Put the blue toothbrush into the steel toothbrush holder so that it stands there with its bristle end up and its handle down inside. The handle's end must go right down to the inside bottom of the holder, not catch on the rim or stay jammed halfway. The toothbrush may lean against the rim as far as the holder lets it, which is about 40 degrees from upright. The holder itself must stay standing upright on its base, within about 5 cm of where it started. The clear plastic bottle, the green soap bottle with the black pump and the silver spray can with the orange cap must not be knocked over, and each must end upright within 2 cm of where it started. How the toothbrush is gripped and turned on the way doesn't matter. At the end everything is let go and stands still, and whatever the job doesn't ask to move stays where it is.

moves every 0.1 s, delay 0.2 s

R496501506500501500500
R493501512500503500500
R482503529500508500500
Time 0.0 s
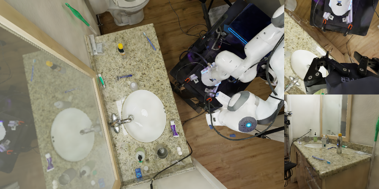C585 R603729242498599517585511448087e666639331

R472505547500512500500
R461506566500517501500
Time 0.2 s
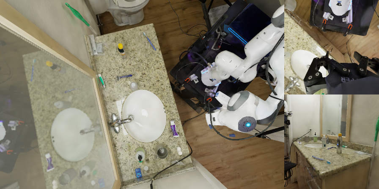C585 R602729243499599516584510446087e666639331

R457507579500520501500
R456507585500521501500
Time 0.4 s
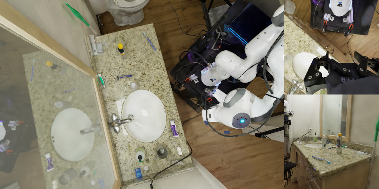C585 R596730250501599517579510440087e667639332

R457508586500522501500
R458509585500523501492
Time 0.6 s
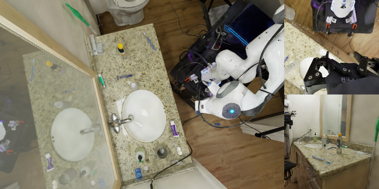C585 R588731262503599517571510431087e670640333

R459510584500523501492
R458511582500524500488
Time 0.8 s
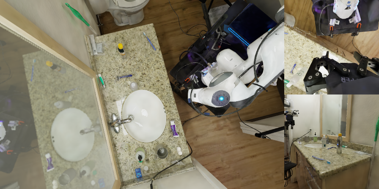C585 R581732274505599516562510422085e673641333

R456512580500525499494
R453513579501525497489
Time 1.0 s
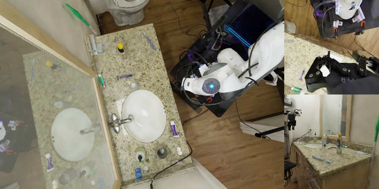C585 R575733287507599515551510415077e674641331

R450513579502526496493
R447514579502527495486
